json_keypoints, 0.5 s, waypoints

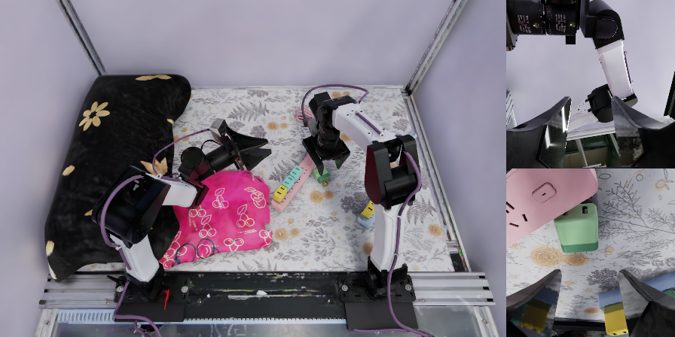R 357 -208 70, 4 -4 -100, 38 -92 5, 58. L 314 -2 251, 45 -87 19, 5 24 97, 43. Camera -178 19 964, 51 1 -86, 0 -100 -1
{"right": {"points": [352.5, -203.2, 189.9, 342.0, -172.7, 68.0, 371.8, -244.2, 72.2]}, "left": {"points": [260.5, 102.3, 227.8, 315.8, 5.2, 281.8, 312.9, -9.9, 220.4]}}

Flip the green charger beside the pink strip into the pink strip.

{"right": {"points": [351.8, -212.1, 190.3, 342.0, -175.1, 70.0, 376.1, -245.8, 71.1]}, "left": {"points": [260.3, 102.3, 228.0, 315.8, 5.3, 282.3, 312.8, -10.0, 220.0]}}
